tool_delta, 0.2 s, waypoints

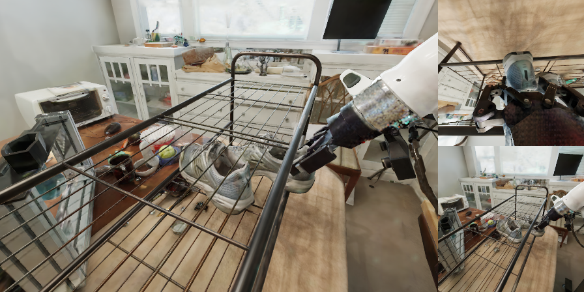R 174 268 372, -50 80 32, -54 0 -84, 88. Camera 483, 0 52 86, 100 1 0

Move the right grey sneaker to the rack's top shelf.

R496497509500499500501
